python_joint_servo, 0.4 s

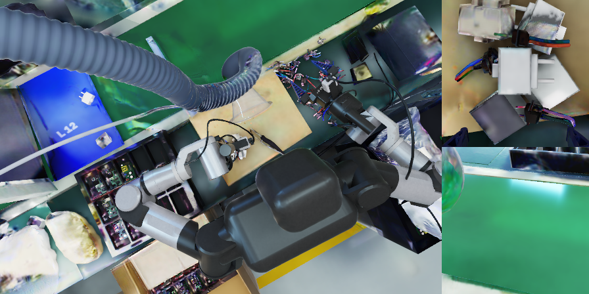R joints 42 -55 -8 -135 -21 2 -64, 345 -311 208, 93 28 -25, 29 -96 1, 103. L joints -61 52 -59 -136 70 88 93, 221 69 134, -3 -21 -98, -99 11 0, 63. Camera 208 93 1383, 3 -2 -100, -46 -89 0
right.servo_j([0.731, -0.963, -0.147, -2.351, -0.368, 0.033, -1.116])
right.gripper.move(0.103)
left.servo_j([-1.060, 0.909, -1.027, -2.369, 1.228, 1.531, 1.620])
left.gripper.move(0.063)

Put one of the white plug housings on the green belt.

left.servo_j([-0.985, 0.840, -1.138, -2.276, 1.063, 1.463, 1.657])
left.gripper.move(0.065)
